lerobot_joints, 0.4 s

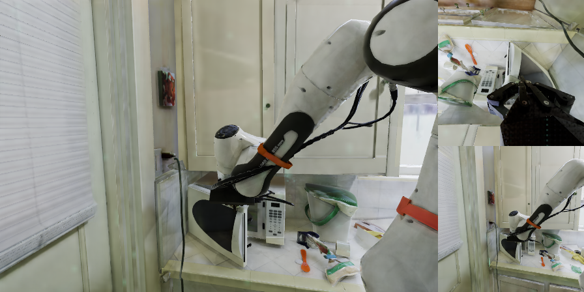R joints -16 -10 19 -141 -39 149 77, 545 -16 245, 37 -36 -86, 67 74 -2, 0. Camera -71 434 560, 85 -52 -10, -53 -85 -1
{"j1.pos": -16.0, "j2.pos": -9.9, "j3.pos": 19.3, "j4.pos": -140.7, "j5.pos": -39.2, "j6.pos": 149.0, "j7.pos": 76.7, "grip.pos": 0}

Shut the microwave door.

{"j1.pos": -20.8, "j2.pos": -5.3, "j3.pos": 8.6, "j4.pos": -138.2, "j5.pos": -36.1, "j6.pos": 157.7, "j7.pos": 59.5, "grip.pos": 0}
